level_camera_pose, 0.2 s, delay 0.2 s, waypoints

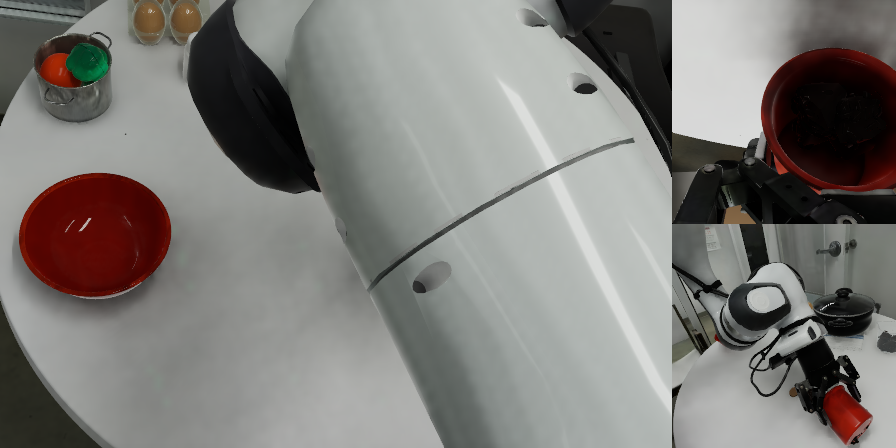R 421 802 562, 60 80 -4, 8 -1 100, 81. Camera 862, 12 81 57, 99 -15 0
R605701391560580496508499600081

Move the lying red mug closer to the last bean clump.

R606703390561579496506500600041
